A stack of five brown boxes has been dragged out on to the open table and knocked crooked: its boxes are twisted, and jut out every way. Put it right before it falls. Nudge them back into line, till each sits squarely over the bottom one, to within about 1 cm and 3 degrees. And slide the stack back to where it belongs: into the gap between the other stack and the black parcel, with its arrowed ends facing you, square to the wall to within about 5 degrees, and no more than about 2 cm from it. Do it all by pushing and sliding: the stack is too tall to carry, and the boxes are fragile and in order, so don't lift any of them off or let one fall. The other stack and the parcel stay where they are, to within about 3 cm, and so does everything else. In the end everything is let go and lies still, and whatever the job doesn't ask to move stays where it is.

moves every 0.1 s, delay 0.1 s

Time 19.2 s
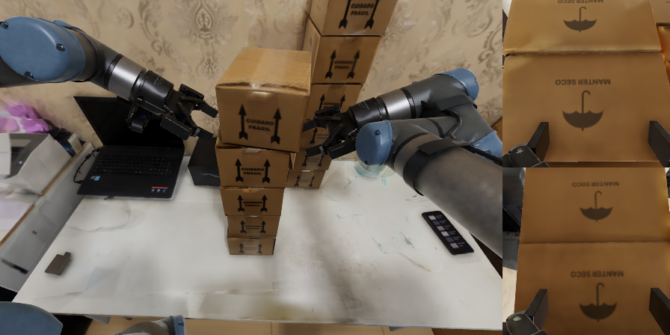C546 R529581351410544501499500400088 L482575356582557498502500600087

R502483497 L500491502
hold
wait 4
R501493502 L501506500
R501488504 L502511501
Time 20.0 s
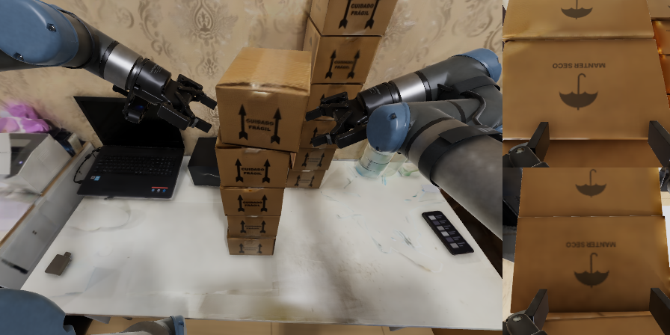C546 R530574350410544501499500400088 L482571357582557498502500600087

R501484506 L503515501
R500485506 L503514502
R501484506 L503515502
R501485506 L503515502501501500500
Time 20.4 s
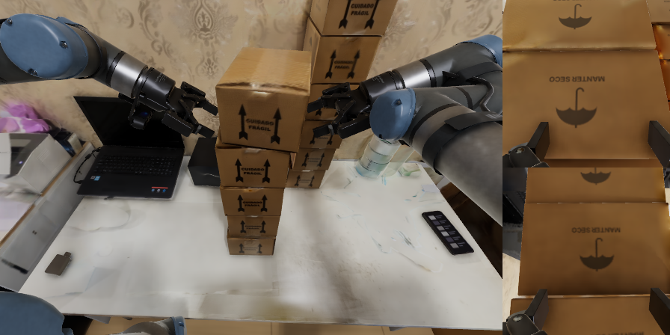C546 R530569352410543501499500400088 L483577358582557498502500600087

R501488505 L502513501
R496493505 L505507501
R491498504 L509502500
R486500506 L508499500
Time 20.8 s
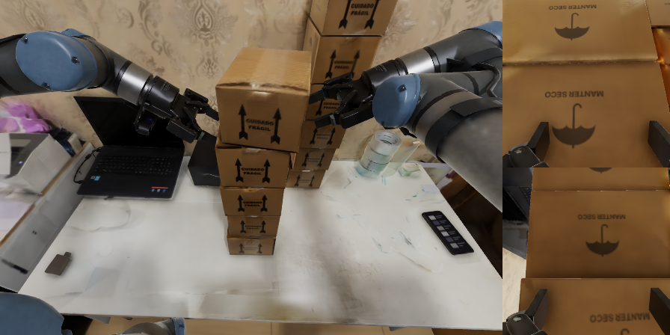C546 R530565354410543501498500400088 L484580358582557498503500600087

R485501506 L504500500
R485501507
R485501506
R485501507
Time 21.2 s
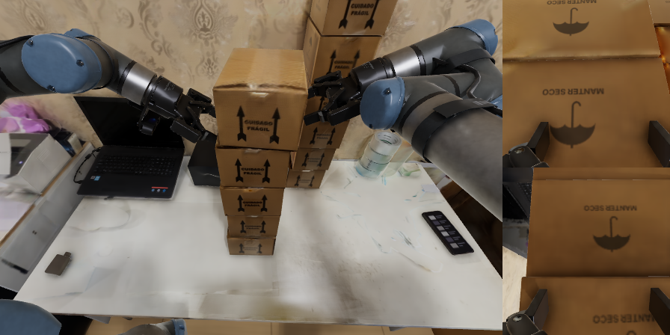C546 R525564355410543502499500400088 L485580358582557498503500600087

R485501507
R487501506
R490500504
R493500503
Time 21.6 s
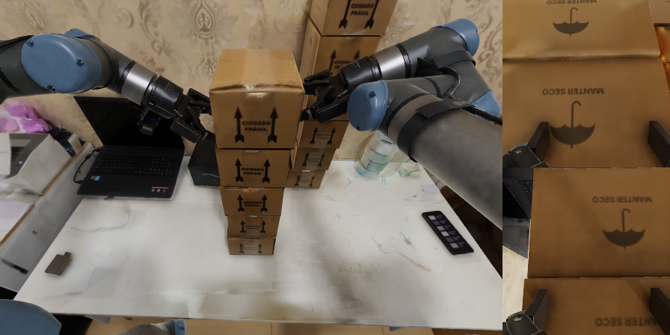C546 R520565358410543501499500400088 L485580358582557498503500600087

R496500502
R498501502
R518488501 L483488490
R537476500 L467476480
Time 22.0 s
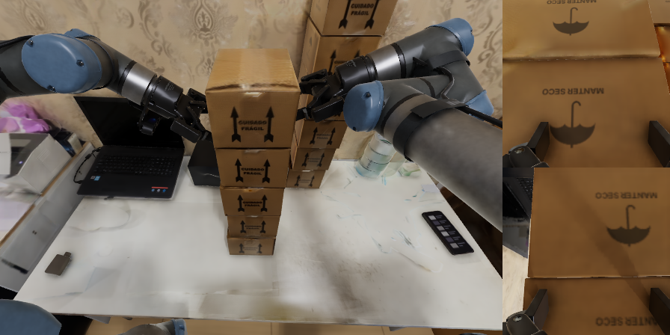C546 R518565359410543501499500400088 L485580358582557498503500600087

R553466500 L453465472
R552466499 L454466472
R533478500 L470478483
R514491500 L487490493
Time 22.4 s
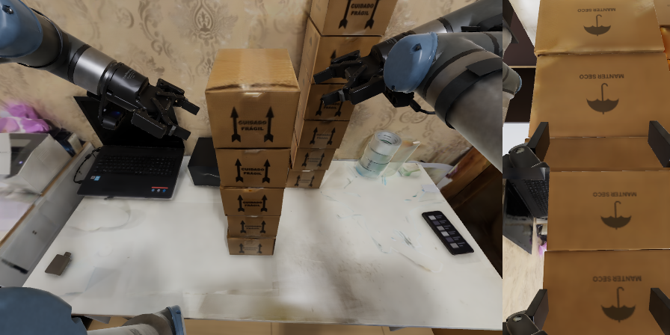C546 R533555358410544501499500400088 L472571350582557497503500600087

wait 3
L499503500
L498514500
L496530499501501501500
L495546496502501502500
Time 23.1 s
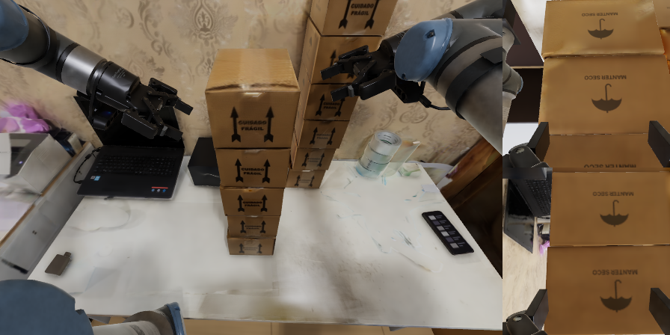C546 R537553358410543501498500400088 L469571349582557498503500600087

L494560493502501503500
L494572489502501503500
L495582484503502503500
L497589478504502503500
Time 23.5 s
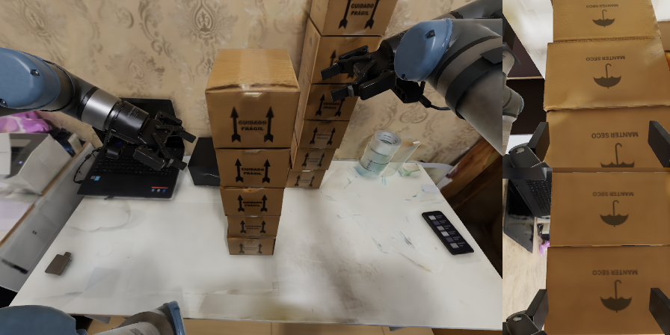C546 R537553358410543501499500400088 L467589347580559498504498600087

L500593471504502503500
L504594465503502503500
L507592460503502503500
L510587457503502503500
